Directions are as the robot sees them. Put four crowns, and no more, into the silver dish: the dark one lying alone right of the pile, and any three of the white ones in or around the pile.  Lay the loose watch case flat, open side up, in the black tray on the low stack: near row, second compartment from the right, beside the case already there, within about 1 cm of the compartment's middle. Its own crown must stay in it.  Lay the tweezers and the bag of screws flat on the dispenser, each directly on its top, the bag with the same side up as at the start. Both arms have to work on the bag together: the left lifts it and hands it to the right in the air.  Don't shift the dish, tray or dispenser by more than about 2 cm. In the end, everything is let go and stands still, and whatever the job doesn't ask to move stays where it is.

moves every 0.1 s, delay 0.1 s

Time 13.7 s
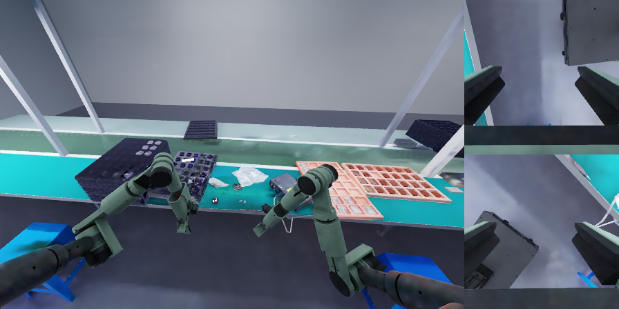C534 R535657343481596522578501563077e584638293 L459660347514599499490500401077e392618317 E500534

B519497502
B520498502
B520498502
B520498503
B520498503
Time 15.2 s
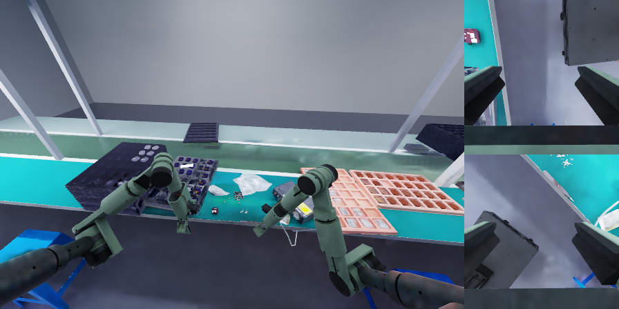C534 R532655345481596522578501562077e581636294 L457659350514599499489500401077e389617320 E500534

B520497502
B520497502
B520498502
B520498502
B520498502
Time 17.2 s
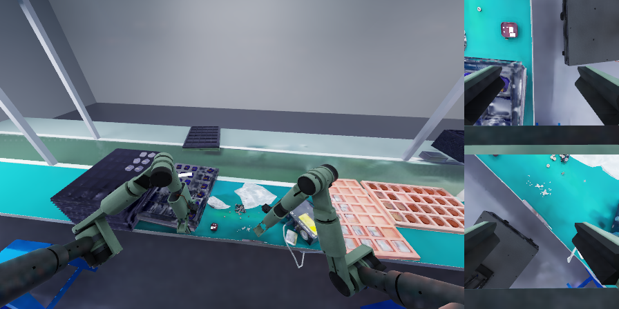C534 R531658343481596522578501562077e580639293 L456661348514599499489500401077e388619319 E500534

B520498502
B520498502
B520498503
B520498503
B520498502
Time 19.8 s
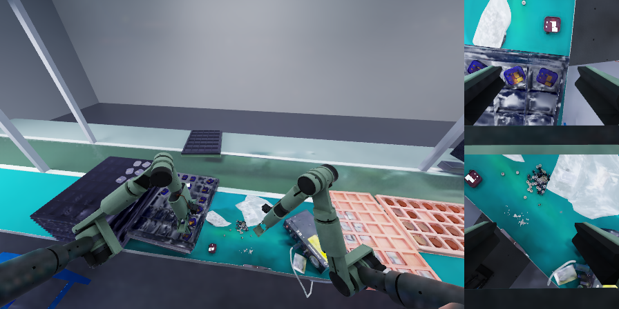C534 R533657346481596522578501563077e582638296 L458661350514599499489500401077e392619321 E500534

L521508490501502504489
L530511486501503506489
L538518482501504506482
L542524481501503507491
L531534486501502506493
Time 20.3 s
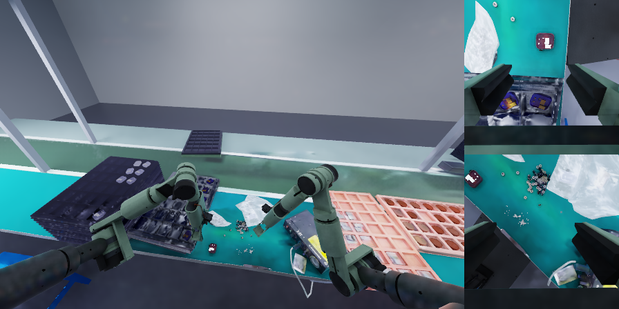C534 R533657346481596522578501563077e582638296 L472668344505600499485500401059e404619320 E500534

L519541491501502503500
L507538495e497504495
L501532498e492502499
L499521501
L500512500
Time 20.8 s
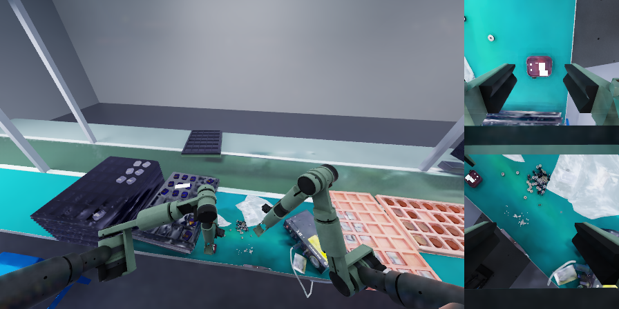C534 R533657346481596522578501563077e582638296 L480686341501600500483500401055e410622317 E500534

L500505500
hold
hold
hold
L499505501
L498511502
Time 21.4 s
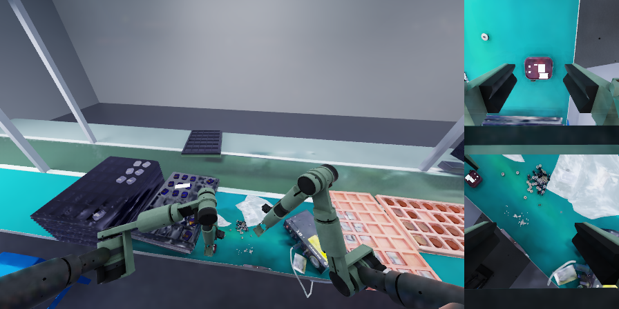C534 R533657346481596522578501563077e582638296 L480689341501600500483500401055e409622316 E500534

L498512502
L498512501
L499509500
L500505500e497495506
L500502500500500500476e497494507
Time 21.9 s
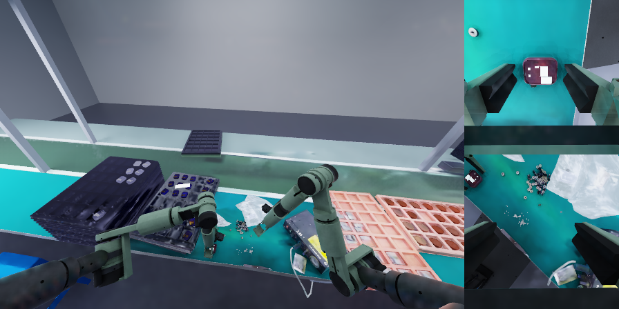C534 R533657346481596522578501563077e582638296 L479695341501600500483500401055e408623315 E500534

L499500501500500500476
L500499500500500500485
L500499500500500500493
L500499500500500500493
L500499500500500500493
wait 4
L500494500
L500488500
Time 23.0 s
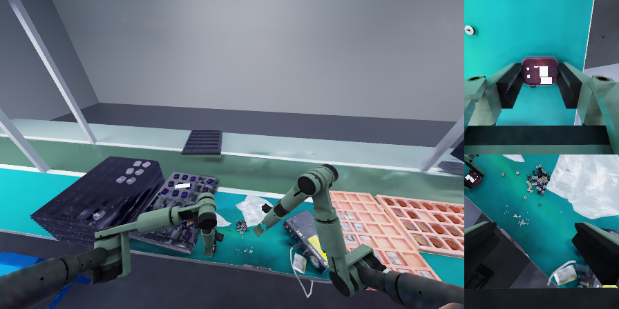C534 R533657346481596522578501563077e582638296 L479695341501600500483500401039e407622317 E500534

L501474500
L500462500
L497451502
L493445503
L477456507e485482518
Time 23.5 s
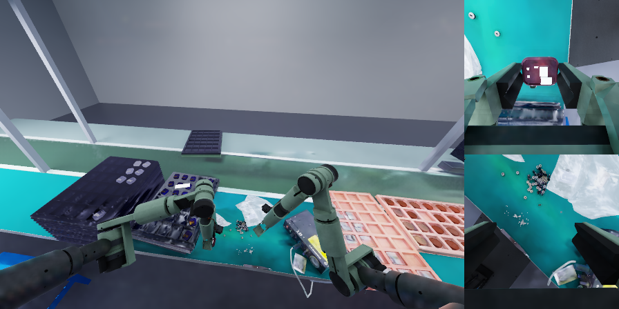C534 R533657346481596522578501563077e582638296 L478677341500600500483500401039e407618321 E500534

L463469511500501500490e471487514
L450486514
L445497515500501501490
L443502515500501501490
L444502515
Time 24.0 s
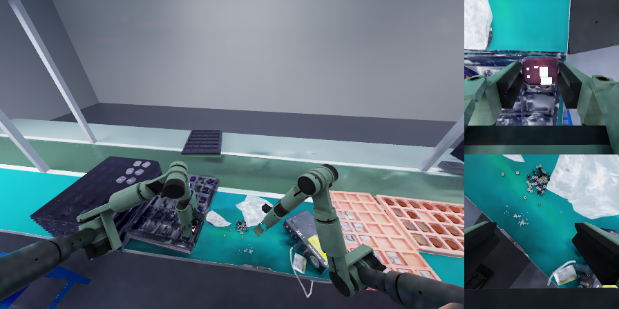C534 R533657346481596522578501563077e582638296 L456666348500600500481500402039e390613325 E500534

L453507512500501500490
L461511510
L478517505
L491522501
L498518500
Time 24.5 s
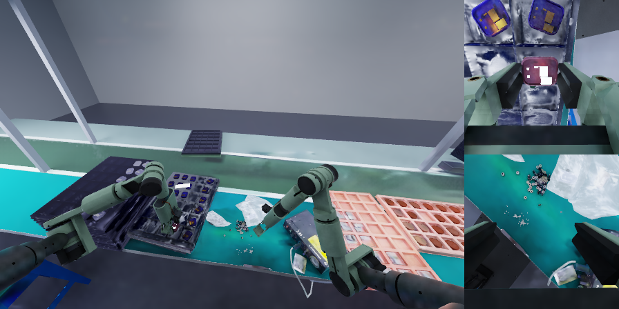C534 R533657346481596522578501563077e582638296 L436672352500600500480500402039e372614321 E500534

L499512500
L500506500
hold
hold
hold
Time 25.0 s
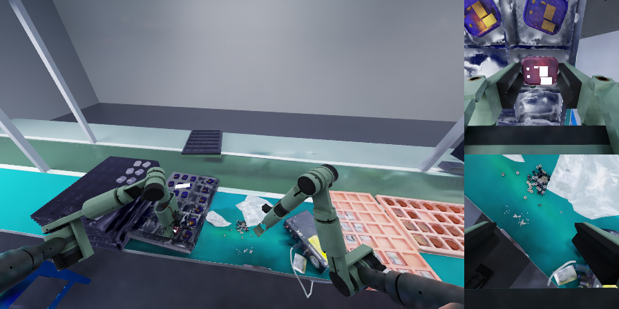C534 R533657346481596522578501563077e582638296 L436676352500600500480500402039e372616319 E500534

L500499500500500500522
L500499500500500500522
L500493500500500500518
L500486500500500500505
L505478503500501500500
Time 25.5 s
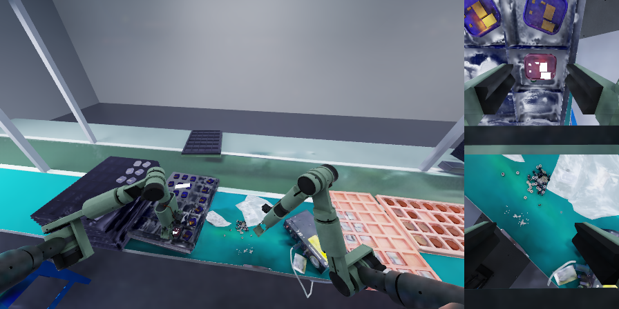C534 R533657346481596522578501563077e582638296 L436676352500600500480500402059e373615320 E500534

L512472506500502500500
L530480516500505500506
L546490525500508500506
L554494529501510500509
L556495529501510499506
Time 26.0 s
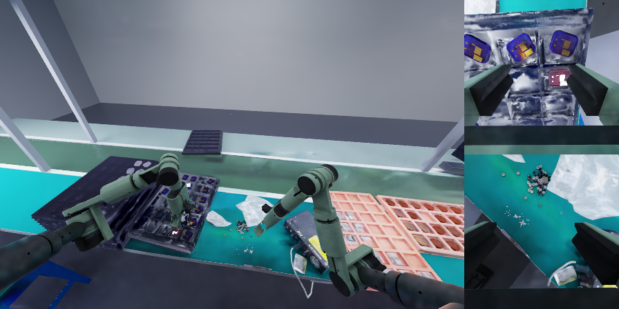C534 R533657346481596522578501563077e582638296 L450667360499600500471500404063e386608329 E500534

L556496529500509499508
L555497529500509500506
L547507524500508500507
L538517519500506500505
L520527510
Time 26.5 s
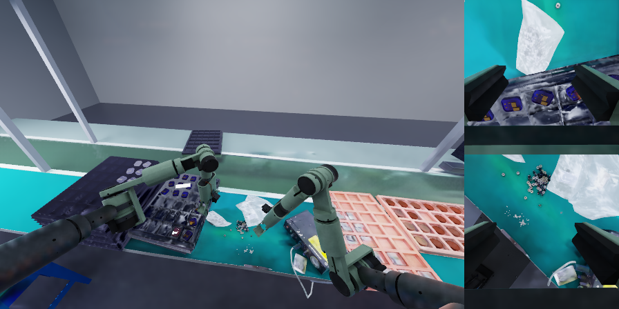C534 R533657346481596522578501563077e583638296 L476669376500600500456500410071e410598336 E500534

L507533502
L501525500
L500515499
L500507499
hold
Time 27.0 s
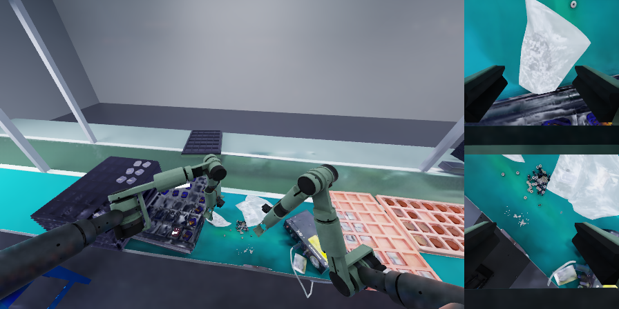C534 R533657346481596522578501563077e582638296 L479680377500600500455500411073e417600334 E500534

hold
hold
L500504500
L500510500
L500520500
L500527500500501500500
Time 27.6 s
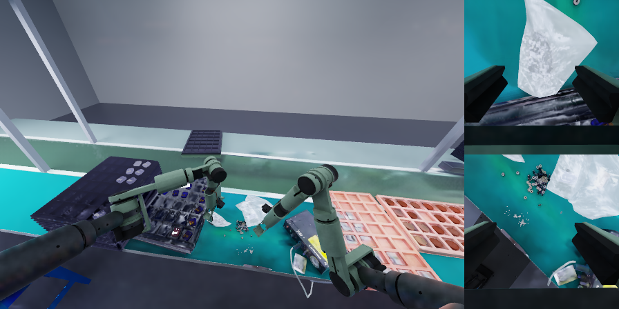C534 R533657346481596522578501563077e582638296 L479684377500600500454500411073e417601333 E500534

L500528500
L500526499
L500518499
L500512499
L500505500500500500460e498497502
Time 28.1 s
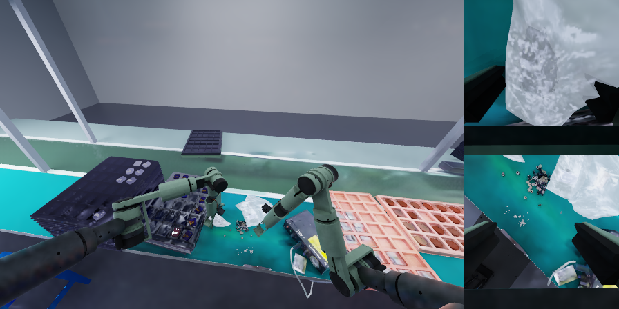C534 R533657346481596522578501563077e582638296 L479697377500600500454500411073e420605330 E500534

L500501500500500500460e497496503
L502498500500500499460
L500499500500500500460
L499500500500500500460
hold
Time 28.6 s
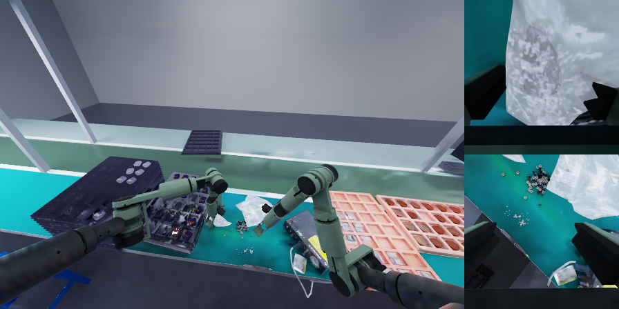C534 R533657346481596522578501563077e583639295 L480697377501600500453501412069e420604330 E500534

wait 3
R495500502503498502500 L502496500
R491502504505497505500 L502493500
R483506509509493510500 L507487498
R476508515513490515500e535516469 L513481497
R471511517516488519500e546518457 L517474494
R468512519518486521500 L518468490
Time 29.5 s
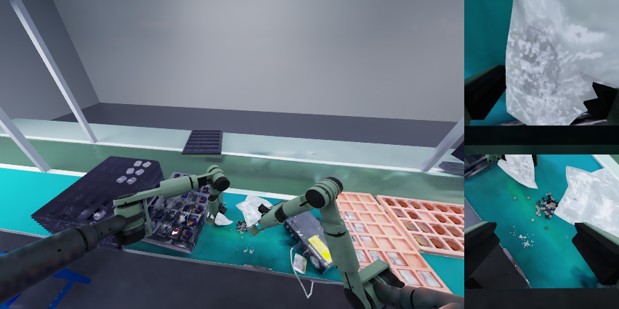C534 R524659352460585534569503572077e593643285 L483692376500600500454500411069e421602331 E500534

R468513518518487521500 L514468489
R469513517517488521500 L510470490e499485509
R475511514513490518500 L507475492e499485509
R481508512510492514500 L505480494
R487504509507495509500 L504487496
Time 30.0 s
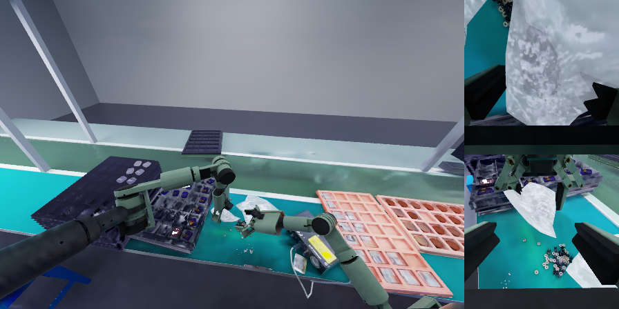C534 R507664360425552542549501587077e612648265 L490677371501600500453501411069e422596334 E500534

R492503505504498506500 L502492497
R496501502502499503500 L501496499
hold
hold
hold
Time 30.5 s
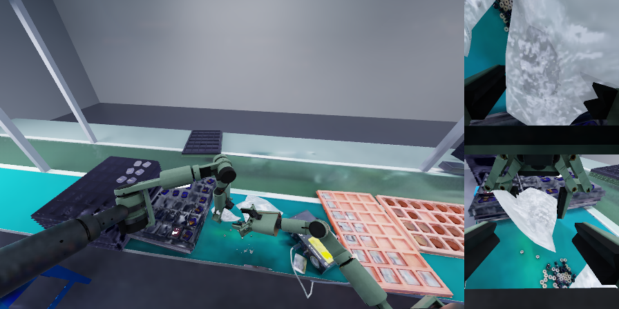C534 R504664362420544542546499589077e614648265 L490675370501600500453500412069e422595335 E500534

R497502502500501500500
R493505503500503500500
R488508506500505501500
R484511507500506501500
R483512507500507500500
R483511507500507500500
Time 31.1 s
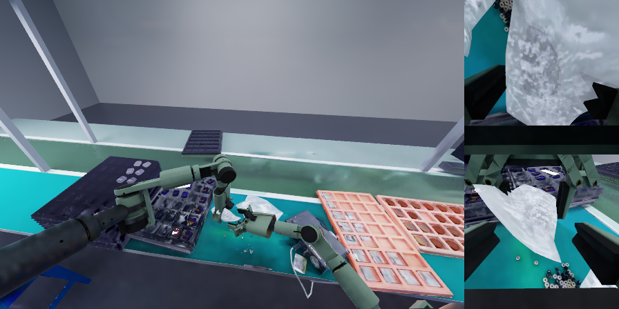C534 R499669365424543548553499585077e608648262 L490675370501600500453500412069e422595335 E500534

R487508506500505500500
R492505504500503500500
R496501502500502500460
R499499500499501500460
R500500500500500500460e505500503
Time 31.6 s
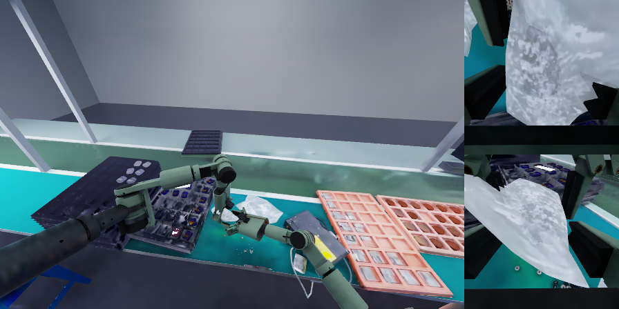C534 R494672367427543553558499581065e600648259 L490675370501600500453500412068e422595335 E500534

R500500500500500501460e506500504
R501500500500500500460
R501500500500500500460
hold
hold
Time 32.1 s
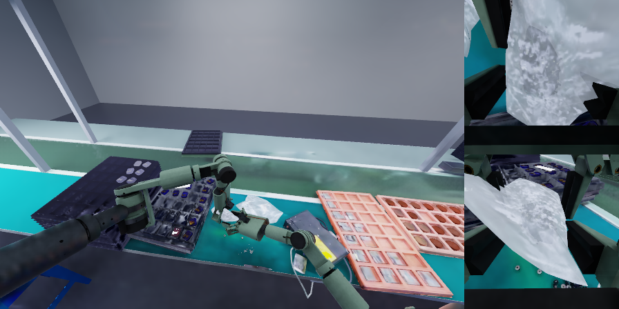C534 R494672367427543553558499581062e601648259 L490675370501600500453500412068e422595335 E500534

hold
hold
L500499500500499500514
L500499500500499500508
L499494500500500500507
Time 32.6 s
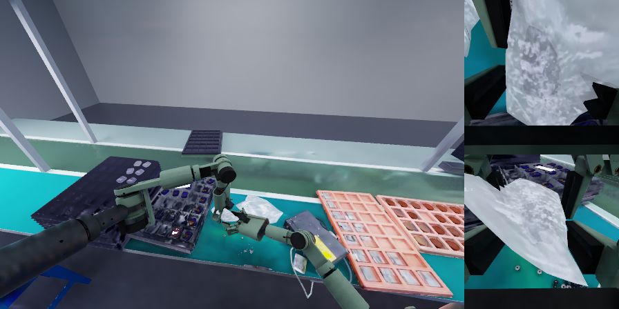C534 R494672367427543553558499581062e601648259 L490675370501600500453500412069e422594335 E500534

L498488500
R500499500500500500460 L493477500
R499499500500500500460 L490468500e487483511
R506499500500499500460e514499506 L475474495e472491511
R513498499e521499507 L461481490
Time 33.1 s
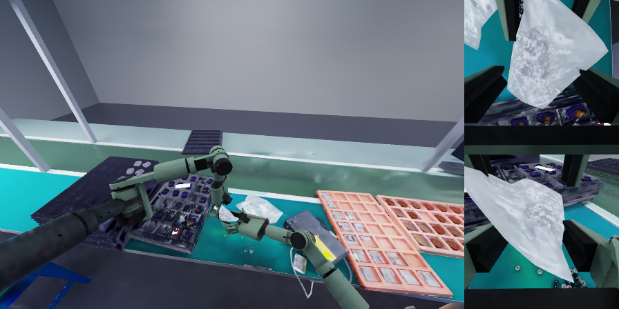C534 R495673367427543553558500581057e603648260 L487664369501600500454501411073e416592338 E500534

R526499498500497499490 L450491485
R535497497500496500490 L446496483
R547498497500495500490 L447499483
R554497496500494500490 L451498484
R558497495499494499490 L460498487e465512490
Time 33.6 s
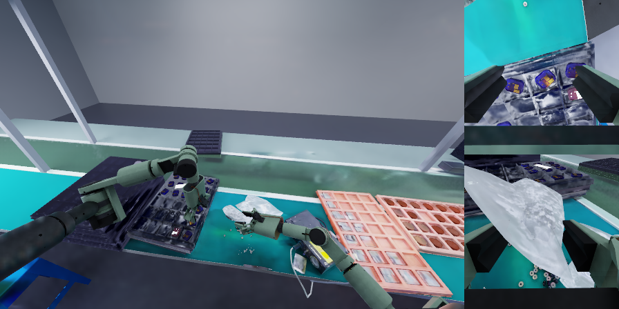C534 R512671366423543547553500585057e622646263 L462660360501600500454501411073e393596338 E500534

R559497495499494499490 L468499490e473511490
R558497496500494500490 L479500493
R558497496499494500490 L486499496
R558497495499494500490 L494499498
R558496495500494500490 L498500499
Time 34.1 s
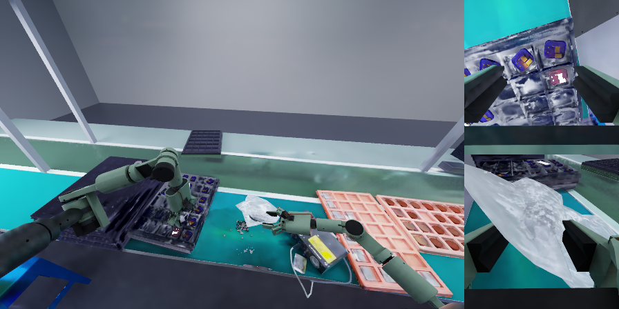C534 R542669364418543538541499591057e649637264 L450660356501600500454500411073e381600334 E500534

R558497495499494501490
R558497496499494500490
R558496495499495500460
R557495495499494500460e518485501
R555497495499494500460e514487505
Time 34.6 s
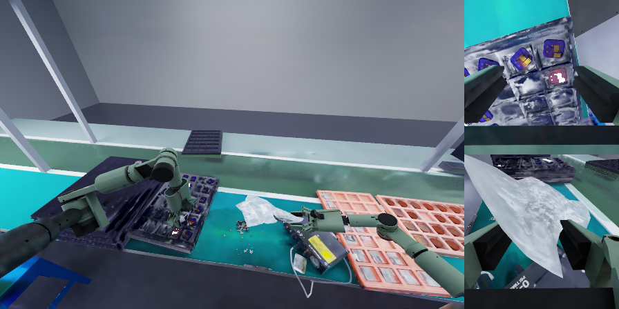C534 R572668361414544528530500595052e663628264 L450660356501600500454500411073e380600334 E500534

R552498496500495500490
R539507497500496500490
R528515499500497500490
R513518499
R503520500
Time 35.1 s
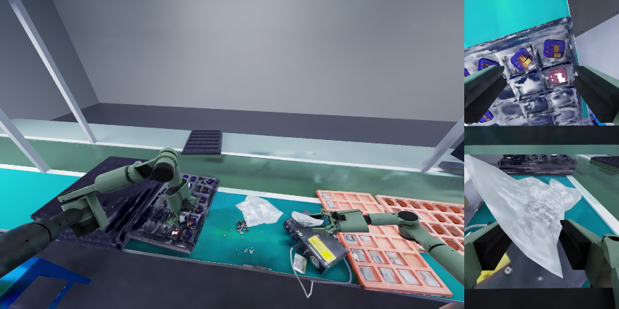C534 R594673360413544521523499597052e668623267 L450660356501600500453500412073e380600334 E500534

R499516500
R499511500
R499505500
hold
hold
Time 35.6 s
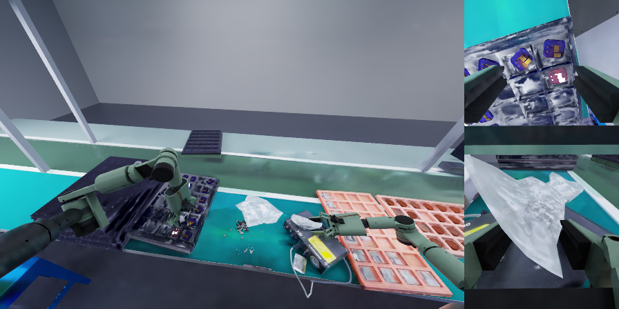C534 R594678361413544521523498597052e666625268 L450660356501600500453500412073e380600334 E500534

hold
R500500499499500500525
R500500500500500500525
R500500500500500500523
R500499500500500501509
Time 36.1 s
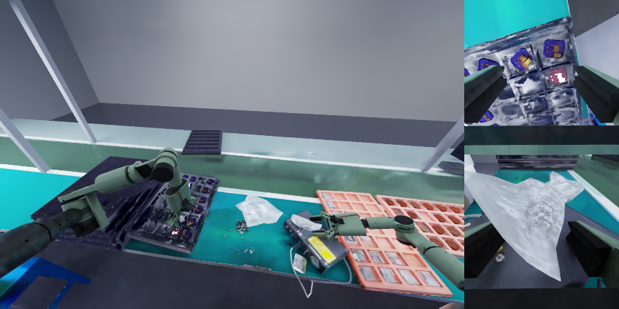C534 R594679360413544521523499597071e666625268 L450660356501600500453500412073e380600334 E500534

R505495499
R509492498
R518482495
R526474493
R520467495500500499500
